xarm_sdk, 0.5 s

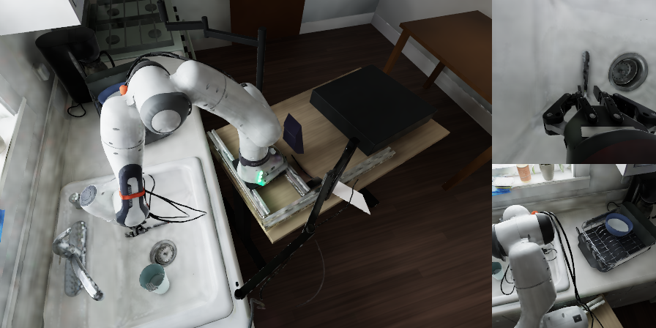R 512 -38 -144, -19 2 -98, 11 99 0, 36. Camera 336 534 922, -28 -49 -82, -87 49 0
arm.set_servo_cartesian([512.0, -38.0, -144.2, -179.7, -11.2, 173.7])
arm.set_gripper_position(350)

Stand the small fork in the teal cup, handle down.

arm.set_servo_cartesian([515.2, -37.3, -169.3, -179.9, -10.1, 174.0])
arm.set_gripper_position(352)
